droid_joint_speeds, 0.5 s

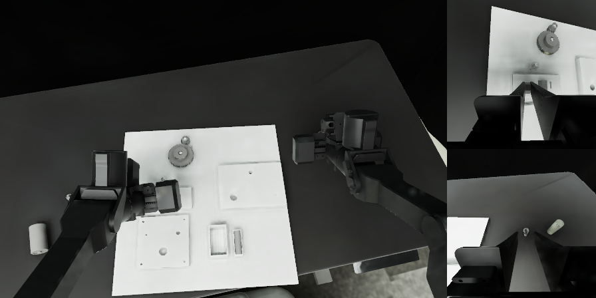R joints -7 109 58 9 0 0, 482 -311 55, 74 -9 -67, -13 -99 0, 27. L joints -14 110 70 -22 8 -10, 429 117 47, 42 -25 -87, -15 -97 21, 7. Camera 154 7 758, 44 -10 -89, -21 -98 0

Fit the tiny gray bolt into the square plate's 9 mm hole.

[-0.01, 0.14, 0.08, 0.06, -0.01, -0.01, 0.68, 0.00, 0.02, -0.01, 0.03, 0.00, -0.01, 1.00]
